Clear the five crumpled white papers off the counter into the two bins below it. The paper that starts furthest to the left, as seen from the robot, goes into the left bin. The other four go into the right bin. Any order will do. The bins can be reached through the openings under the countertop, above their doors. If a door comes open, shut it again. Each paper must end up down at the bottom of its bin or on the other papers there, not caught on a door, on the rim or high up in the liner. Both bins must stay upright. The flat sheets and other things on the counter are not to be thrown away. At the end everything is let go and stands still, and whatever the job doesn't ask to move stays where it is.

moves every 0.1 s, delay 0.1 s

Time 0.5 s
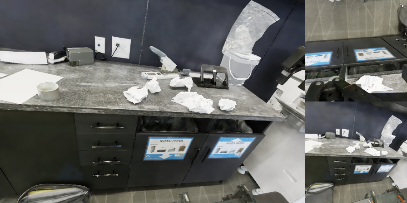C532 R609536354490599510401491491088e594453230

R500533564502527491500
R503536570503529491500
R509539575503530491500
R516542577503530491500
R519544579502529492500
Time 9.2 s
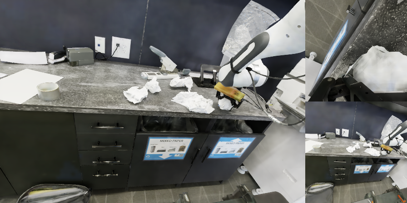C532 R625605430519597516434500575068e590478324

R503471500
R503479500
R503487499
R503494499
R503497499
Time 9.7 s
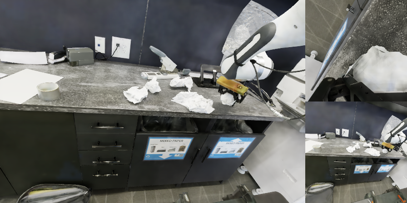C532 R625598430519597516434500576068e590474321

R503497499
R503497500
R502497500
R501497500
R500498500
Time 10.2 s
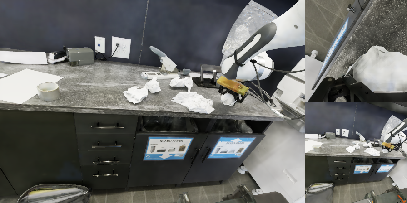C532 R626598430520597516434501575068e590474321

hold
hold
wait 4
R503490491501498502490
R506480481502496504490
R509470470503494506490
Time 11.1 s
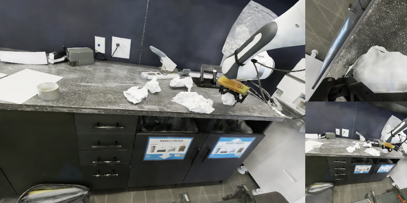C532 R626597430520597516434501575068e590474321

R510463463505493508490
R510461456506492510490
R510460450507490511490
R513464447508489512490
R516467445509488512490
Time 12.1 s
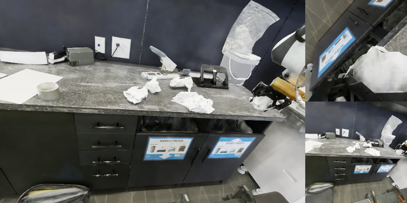C532 R640578396492594532420475555068e598453290

R528524479513493504490
R528533486514494503490
R529541492514495502490
R529553500514495502490
R529562505513495501490
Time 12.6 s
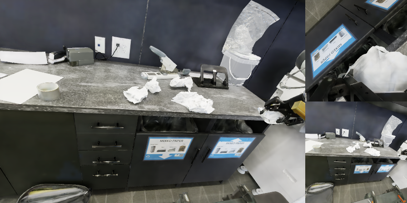C532 R648587386483587546418462542068e604455290

R529572516515495501490
R528579525516495501490
R526585537518496500490
R525589544519497499490
R521586557521498498490
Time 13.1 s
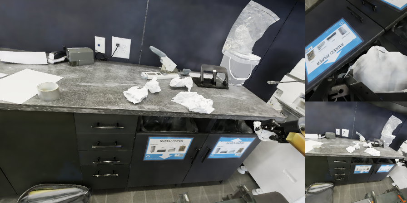C532 R654611386478578559415456528068e619468302

R519582567522498498490
R515568577524499497490
R513556583525500496490
R510540584524502496490
R509528582523502497490
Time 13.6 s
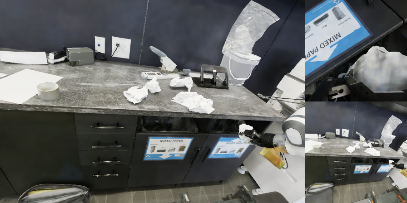C532 R655633404476563574413453512068e633491315

R507519576520503497490
R506514571518503498490
R504512564516504498490
R503511559514504499490
R503511553512505499490
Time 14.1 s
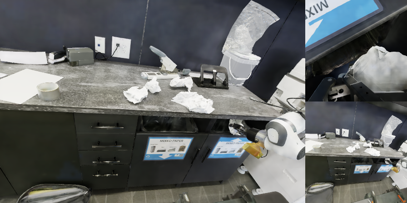C532 R653638428476544586411454499068e636509321

R503511548511505499490
R504511544509505499490
R504511540509505500490
R505511537508505500490
R505511534507505501490
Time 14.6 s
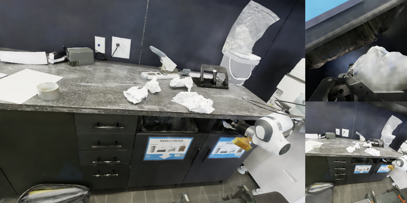C532 R649639445477534591410456494068e633521326

R506511530506505501490
R506511528505505501490
R506511526505506501490
R506511525504506501490
R506512523504506502490
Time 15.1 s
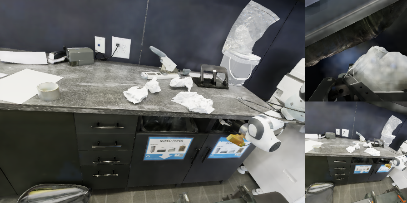C532 R647639453477529593410457491068e630528328

R506513522503506501490
R509512517502506502520
R511511512501506502520
R513510508500506502520
R514509505500506502513
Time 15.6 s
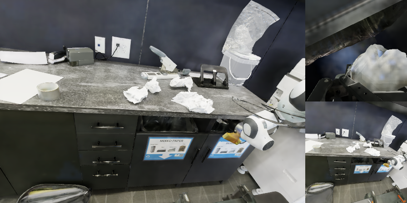C532 R645640459477526594410458490079e628534330

R514509504500506502500
R513509504500506502500
R511508503500505502500
R508505503500503502500
R506501502
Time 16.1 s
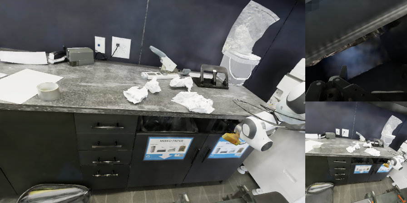C532 R647643459481526594410457494087e627536330

R504499501
R502498500
R500498499
R499499499
R498499499
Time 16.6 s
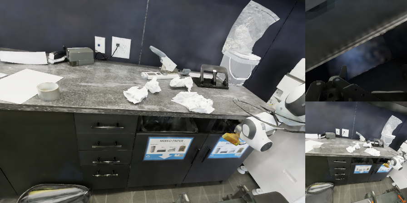C532 R649643460482526595410456495087e627538329

R498499499
R498499499
R498500499
R498500499
R498500499
R498500499
R498500499
R498500499
R498499499
R499499499
R499499499
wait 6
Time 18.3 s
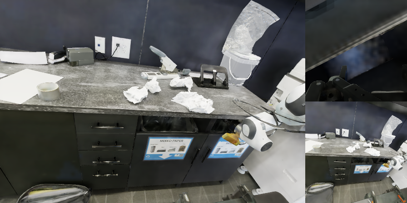C532 R648643460481526595410456495087e627538329

hold
hold
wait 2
R506500486501499496500
R511498472501498493500
R516496458500496490500
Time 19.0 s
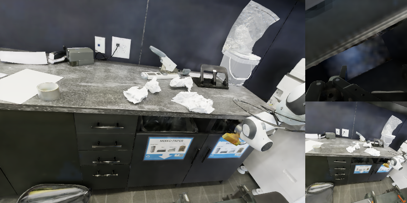C532 R648643459481527595410457494087e628536329

R517492449500495489500
R515487440498494490500
R511484435496494491500
R505477427492493493500
R500471422489493495500
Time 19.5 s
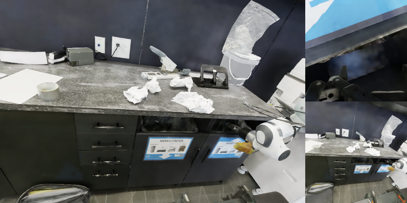C532 R656643442481532593406466493087e635526325

R491456423485493497500
R484443425482493498500
R475428438480493499500
R468417450480494499500
R461411465482495498500
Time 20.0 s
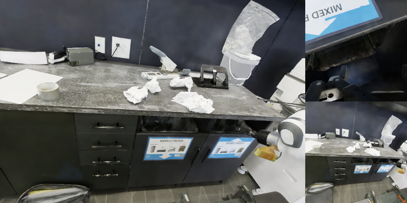C532 R655629415474552581406467492087e633495317

R456410475483495497500
R451413483484496496500
R449416488485497496500
R443423490485498494500
R438428491485500493500
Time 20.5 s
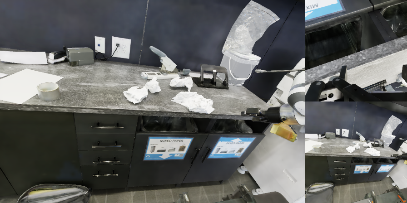C532 R641599408473570566405469494087e613467305

R431440491486502492500
R425449491487503491500
R424464490490504490500
R426475489493505489500
R432486490497505489500
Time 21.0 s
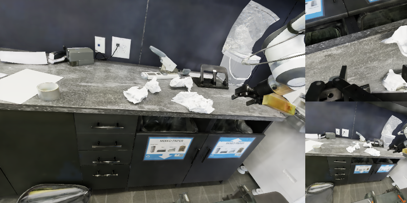C532 R616579405483583553402480501087e594453292

R438493491499505490500
R445497492501505492500
R449499493503505493500
R454498492504506496500
R457497492505506497500
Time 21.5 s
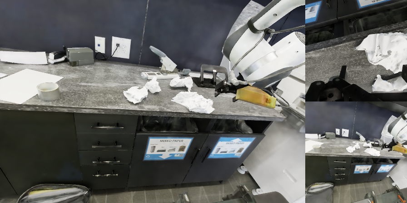C532 R594577400498585553401492509087e585451286

R462495492505506499500
R466493492506507501500
R470492491505508503500
R472491491505508504500
R479493495504505503500
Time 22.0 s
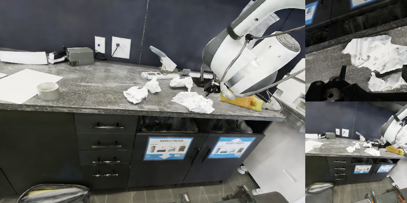C532 R583575396505582558402494517087e581450285

R485495499503502502500
R490497502
R493498504
R493498505
R493498506
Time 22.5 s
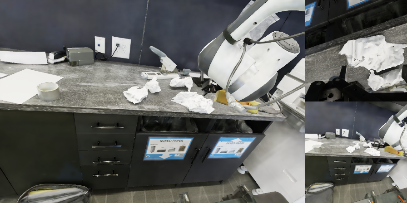C532 R580574394506580560402492521087e580450283

R493499506
R494499505
R496499505
R498500504
R500501503
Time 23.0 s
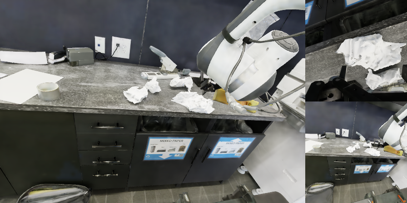C532 R578573394505580560402491520087e579450283

R500502502
R500503501
R500504501
R500504500
R500503500
hold
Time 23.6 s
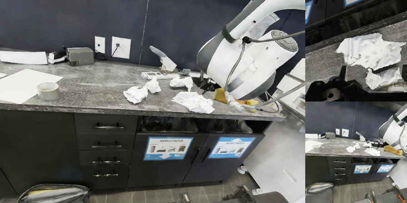C532 R578573395505580560402491520087e580450283

hold
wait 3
R503509507500501500500
R505518515500502501500
R506527520
R506531524
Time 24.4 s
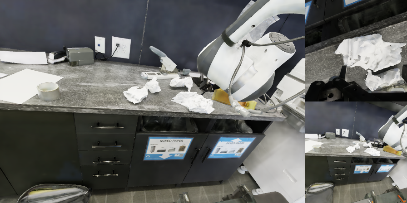C532 R578575396504580560402490520087e580451285

R505533525
R503532526
R502529525
R502526523
R502521520
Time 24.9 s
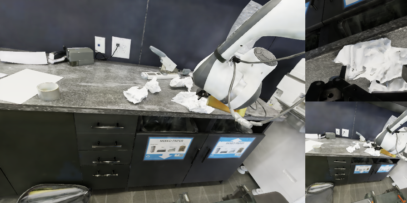C532 R580587404504581558403490521087e584457300

R502517518
R502513515
R502511513
R503508510
R503505508
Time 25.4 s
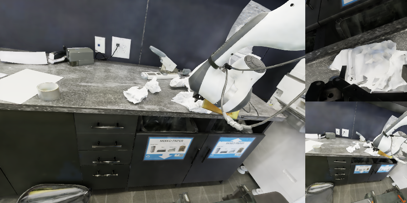C532 R580593409504581559403489521087e586462308

R504502506
R504500504
R504499503502501498500
R504499502502501498500
R503499501
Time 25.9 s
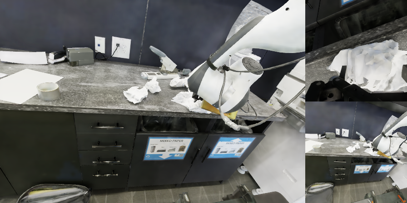C532 R580594410504581559403489522087e586464310

hold
hold
hold
hold
hold
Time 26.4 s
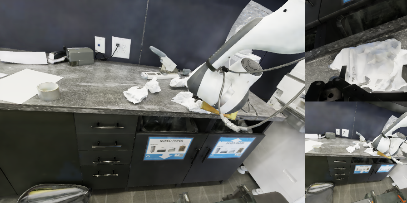C532 R581594411505580560403490522087e586464311

hold
hold
R500500500499500500460
R500500500499500500460
R500500500499500500460
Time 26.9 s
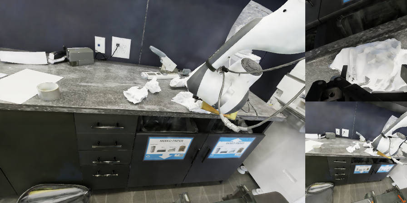C532 R581594411506580560403490522079e586464311

R499500499499500500460
R500501499499500500460
R500501498499500500460
R500501499499500500460
R500501499499500500460
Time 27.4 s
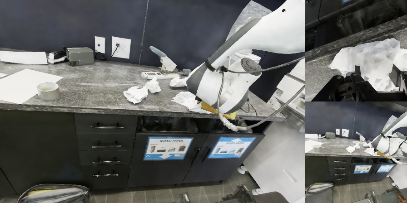C532 R581594411506580560403490522049e585464311

R500501499499499500460
hold
hold
hold
hold
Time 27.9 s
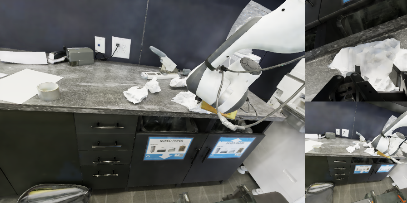C532 R581594411506580560403490522049e585464311

R500494498
R500488498
R500480498
R500473499
R499469499
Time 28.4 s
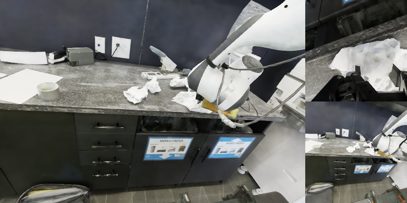C532 R581593411505581558403490522049e584463309

R499468499
R499476499
R500484499
R501491498
R503495498
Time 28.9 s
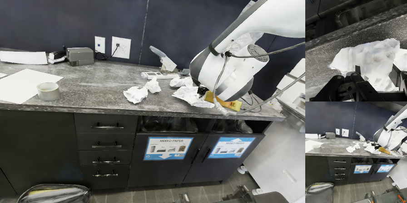C532 R580585411504581559403490521048e582459303

R503496498
R503496498
R502496498
R501496498
R501496498
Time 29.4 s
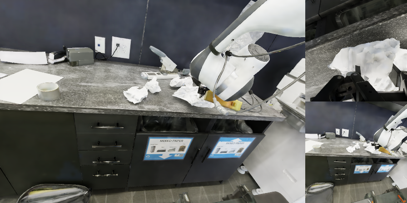C532 R580585411505581559403490521048e581459303

R501497498
R501499499
hold
hold
hold
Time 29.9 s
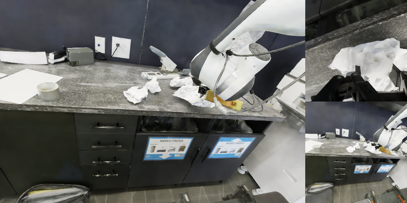C532 R580584410505580559403490522048e581458302

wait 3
R505490499
R510479496498499500490
R518474492497498501490
R520470490496497503490
R530472485496496504490
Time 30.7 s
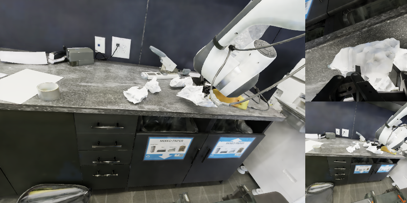C532 R585581409507581558403493522048e580456298

R543479477495495504490
R555488468494494504490
R562493463494492504490
R568497461495491504490
R571499461497490504490
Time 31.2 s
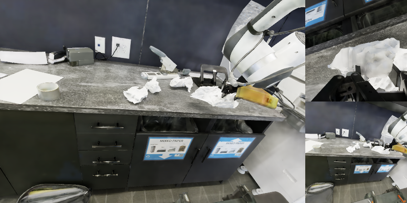C532 R602575402503584554402491519048e584451288

R572503461500489503490
R571507462502488502490
R568513466505488501490
R566518469507488501490
R564528476509488500490
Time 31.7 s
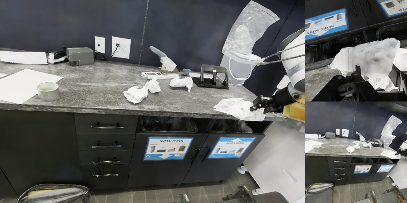C532 R633579385494585553401489507048e592450282

R565538482510489498490
R563553492510490497490
R562566500510492496490
R557577511509494496490
R554585518509495495490
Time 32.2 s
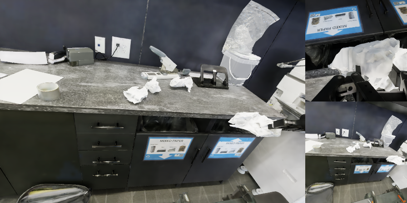C532 R653592376489577563401491494048e601455291

R548589529510497495490
R543591538511498495490
R535583550512500495490
R527575560513502495490
R518557567514503496490
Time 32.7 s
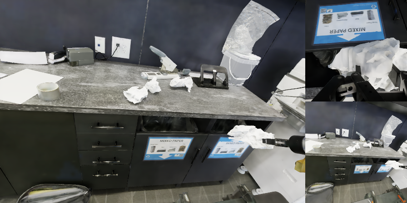C532 R667619384493568573400498493047e613475315

R512543570514503497490
R507529569514504497490e500554532
R506519567514505498490e493548529
R502515563512505499490
R498514561511505499490
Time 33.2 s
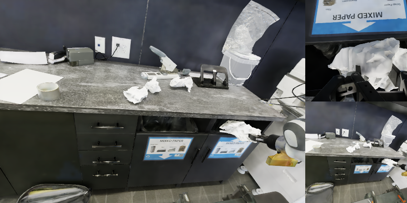C532 R669631407501555584400503499047e615493328

R497513556510504500490
R497513552510505501490e486540520
R498513546509505502490e487539518
R497514543508504502490
R497515539507504503490
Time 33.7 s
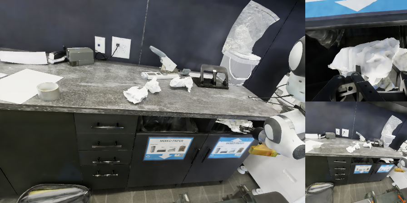C532 R667632426507545589400503506047e610503334

R498514536507504504490
R500514532506504504490
R500514530505504505490e497531508
R499514527504504505490e498530506
R498515525504504505490
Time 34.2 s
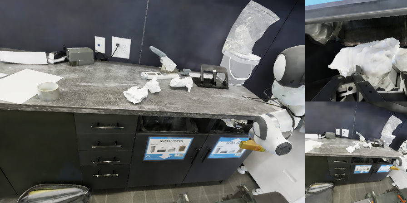C532 R665634437510538592401501511047e607511337

R498515523503504505490
R499516522503504505490
R500516521503504505490
R500515520503504505490
R501514515502503504540
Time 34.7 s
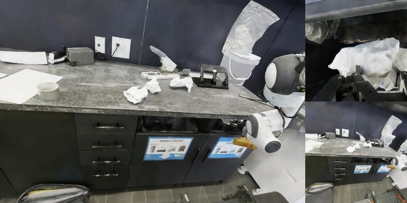C532 R663635444512534593401498514047e606517338

R502512510501502503540
R503510505500502503540
R504509503500502503532
R504508502500502503523
R504508502500501503513
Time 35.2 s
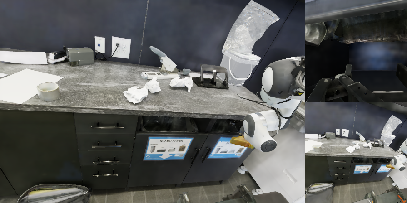C532 R663637447513533593401497515079e606520339

R503508502
R503506501
R502503501
hold
hold
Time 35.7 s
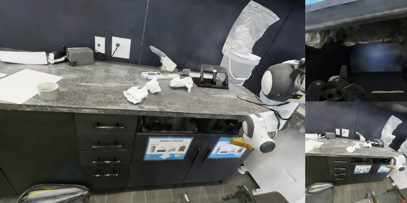C532 R663639448514533593402495517088e607523339

hold
R498499499
R498500499
R498500499
R499500499
R499499499
hold
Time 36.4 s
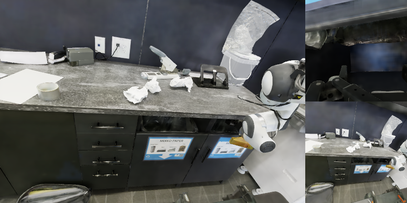C532 R663639448514533593401495516088e607523339

hold
hold
hold
hold
hold
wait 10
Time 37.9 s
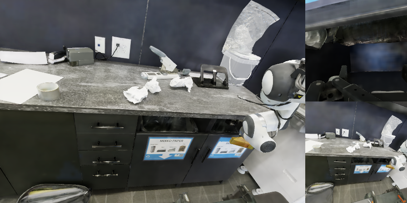C532 R663639448513533593401495516088e607522339

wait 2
R500507487495500502500
R501513474490499504500
R501514459485498506500
R502509450482498507500
R500498442480499509500
